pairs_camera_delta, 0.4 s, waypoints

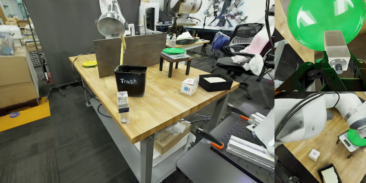R 287 -424 1081, -12 63 76, -98 5 -19, 38. Camera 445, -2 -87 -49

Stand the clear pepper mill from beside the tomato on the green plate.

position x=+4 y=+21 z=+20 rotation rx=-0.1 ry=+3.1 rz=-0.9 grip=-38
